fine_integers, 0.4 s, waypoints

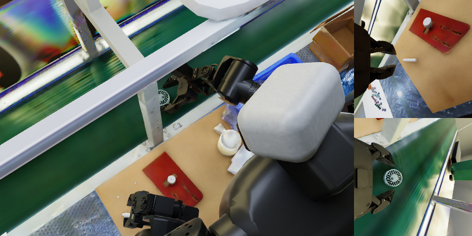R 516 -27 9, 48 52 -70, 70 -71 -4, 83. L 235 288 90, 30 31 -90, -71 71 0, 34. Camera 40 251 1127, 31 -23 -92, -59 -81 0
51645,-2657,927,-24380,-9788,-9917,8336,23501,28774,9000,-10390,25183,2396,3365

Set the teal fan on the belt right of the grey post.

50186,-4283,5737,-24392,-9790,-9946,8410,23510,28773,9000,-10389,25179,2391,3424
